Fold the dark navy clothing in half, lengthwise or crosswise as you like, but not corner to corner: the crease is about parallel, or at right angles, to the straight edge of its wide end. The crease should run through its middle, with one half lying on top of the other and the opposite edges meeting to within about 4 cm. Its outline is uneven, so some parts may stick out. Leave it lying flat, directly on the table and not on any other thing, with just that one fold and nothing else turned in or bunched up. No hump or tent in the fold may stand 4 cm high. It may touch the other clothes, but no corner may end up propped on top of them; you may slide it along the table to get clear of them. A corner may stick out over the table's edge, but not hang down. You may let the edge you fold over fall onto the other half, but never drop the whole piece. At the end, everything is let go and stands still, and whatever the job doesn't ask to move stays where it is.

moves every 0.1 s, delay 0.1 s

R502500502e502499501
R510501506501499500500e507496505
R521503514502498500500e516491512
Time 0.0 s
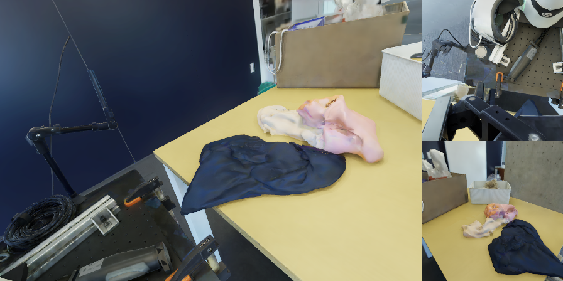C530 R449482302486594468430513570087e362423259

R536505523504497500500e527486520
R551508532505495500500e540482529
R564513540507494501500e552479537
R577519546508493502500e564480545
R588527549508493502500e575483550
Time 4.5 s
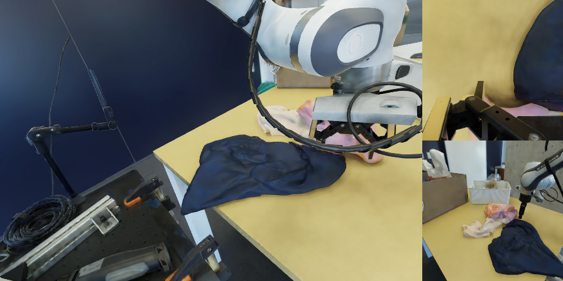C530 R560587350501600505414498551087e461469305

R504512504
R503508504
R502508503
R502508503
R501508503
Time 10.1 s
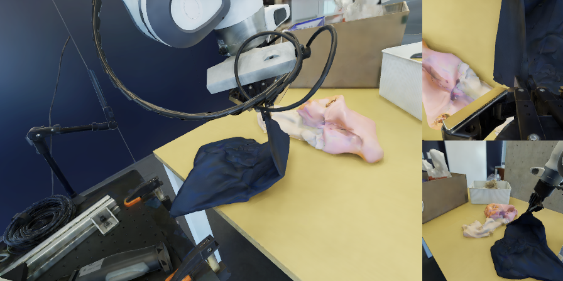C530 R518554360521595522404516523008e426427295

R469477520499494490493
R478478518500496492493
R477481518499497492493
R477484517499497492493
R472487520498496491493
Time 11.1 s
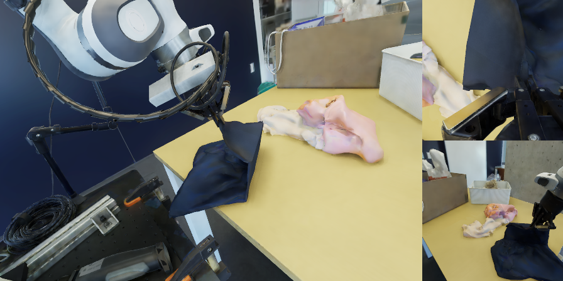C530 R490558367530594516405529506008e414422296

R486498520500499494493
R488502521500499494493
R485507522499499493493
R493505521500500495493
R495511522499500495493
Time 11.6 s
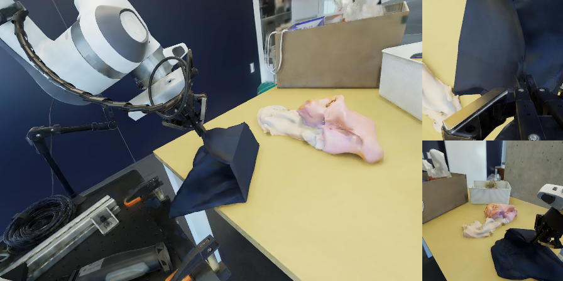C530 R477564370533593513406533500008e413422299

R497517523498500495493
R496523524497500494493
R505517523498501495493
R510520525498501494493
R515521525497501494493
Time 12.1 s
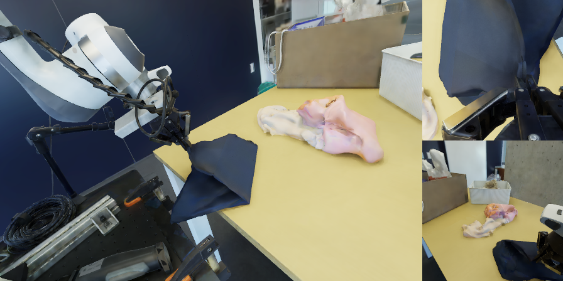C530 R466573371533594511406533496008e415425306

R516522526497501493493
R517521526497501493493
R521513526499501493493
R523510526500501494493
R525507525500502494493
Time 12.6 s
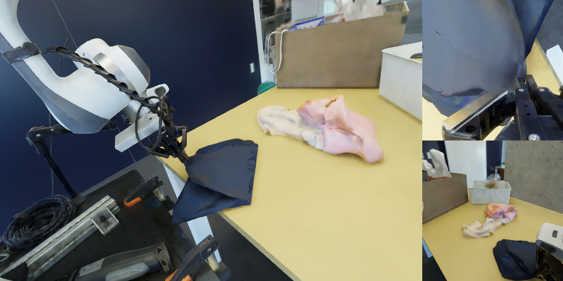C530 R461583372533594507406534493008e417429314

R526505525500502494493
R525504524500501493493
R525503524500501493493
R525502524501501494493
R524501525501501494493
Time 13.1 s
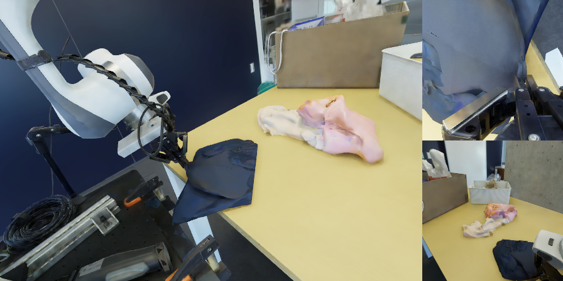C530 R461587372534594505406534492008e419432317

R524501525501501494528
R524500525501501494528
R525498524501501494527
R526496524501501494518
R526494523502501494509
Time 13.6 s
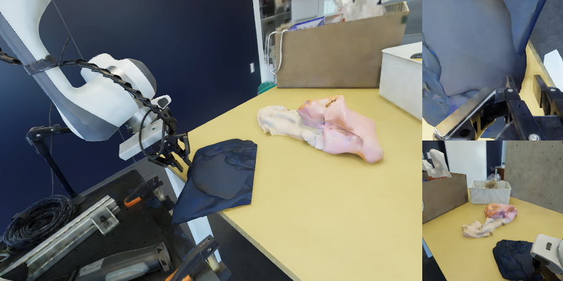C530 R460590372533594504406534492035e419433319

R526493523502501494500
R526493523502501494500
R526493523502502494500
R524493522502501494500
R518495518502501496500
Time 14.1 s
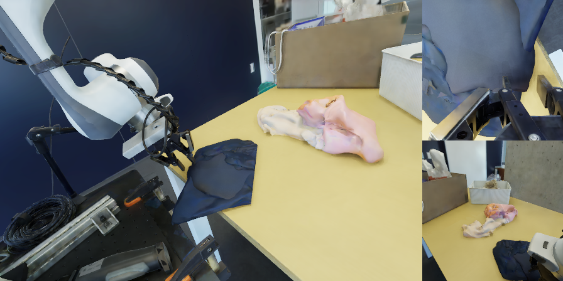C530 R464589375536593504407537493035e420434320

R511496513501500497500
R506498506
R502499502
hold
R499499498
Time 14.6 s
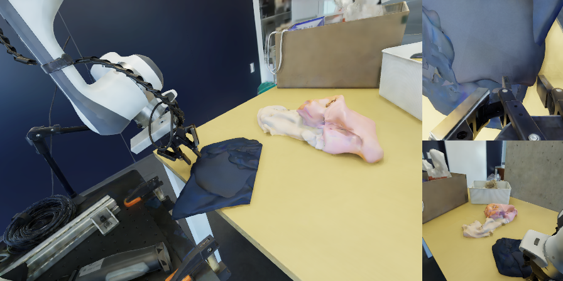C530 R467588379539592505408539493035e419434321

R499499498
R499499498
R499499498
R499499498
R499499498
R499499498
R499499498
R499476498
R499453498
R499429497
R497413495
R494431491
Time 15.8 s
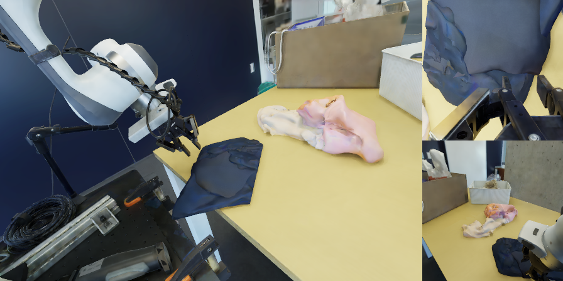C530 R469576381539592505408540495035e416430315

R492455488
R491480487
R492495490498499502500
R494499494499499503500
R496499497
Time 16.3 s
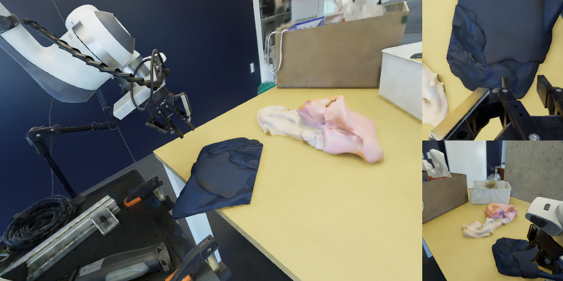C530 R467565379540592505409540495035e410423305

R498497498
R499496499
R499496500
R499497501
hold
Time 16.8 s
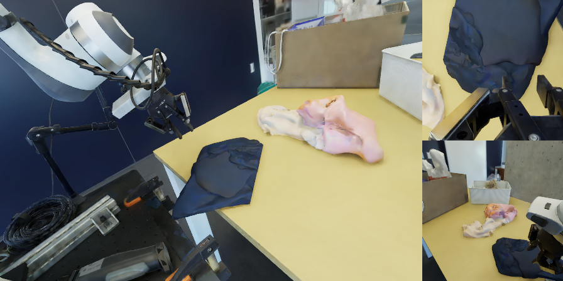C530 R467564378538592505408539494035e409423304

hold
hold
hold
hold
hold
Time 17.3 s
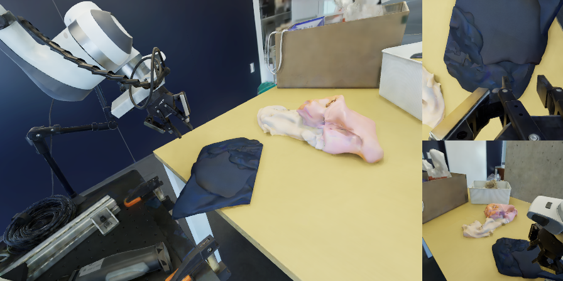C530 R467564378538592505408539494035e409422304

hold
hold
hold
hold
hold
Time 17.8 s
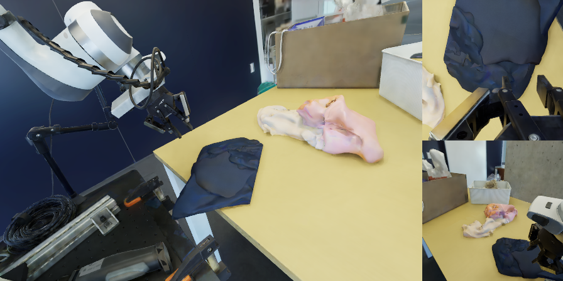C530 R467564378538592505408539494035e409422304

hold
hold
hold
hold
hold
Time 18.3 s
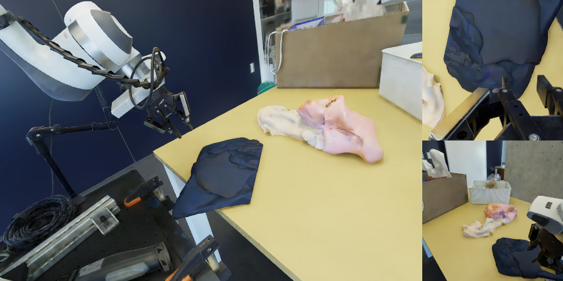C530 R467564378538592505408539494035e409422304

done
